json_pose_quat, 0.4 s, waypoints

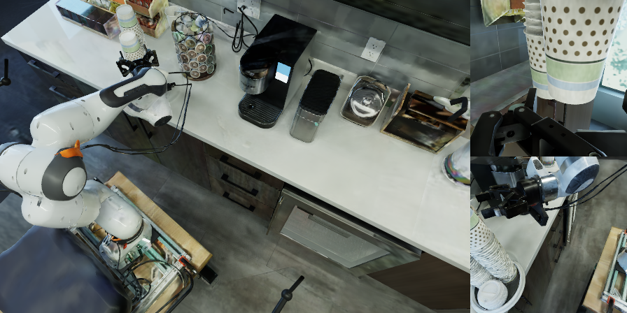R 470 370 360, 42 90 10, -91 42 1, 88. Camera 36 -515 1198, 36 30 -89, 65 -76 1
{"arm": {"position": [0.470, 0.370, 0.360], "rotation": [0.626, -0.358, 0.565, 0.401], "gripper": 0.088}}

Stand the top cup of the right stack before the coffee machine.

{"arm": {"position": [0.468, 0.370, 0.359], "rotation": [0.625, -0.359, 0.564, 0.402]}}
